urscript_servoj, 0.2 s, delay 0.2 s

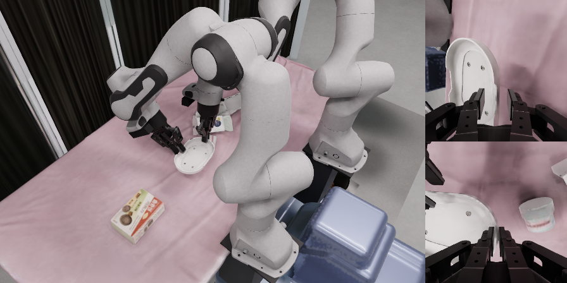R joints -43 37 81 -143 -44 145 12, 325 100 115, -9 22 -97, 24 -94 -23, 7. L joints -37 16 36 -129 -18 103 -137, 362 204 114, -61 -15 -78, 75 19 -63, 29. Camera -231 731 1086, 41 -50 -76, -76 -65 1
servoj([-0.7569, 0.6485, 1.4058, -2.4979, -0.7619, 2.5308, 0.2072]) # right
rq_move(233) # right
servoj([-0.6483, 0.2833, 0.6313, -2.2596, -0.3091, 1.7938, -2.3980]) # left
rq_move(168) # left

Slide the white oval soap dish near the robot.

servoj([-1.0124, 0.6634, 1.5114, -2.6236, -0.8764, 2.4717, -0.0977]) # right
rq_move(255) # right
servoj([-0.6396, 0.2447, 0.5897, -2.2185, -0.3271, 1.7797, -2.1801]) # left
rq_move(127) # left
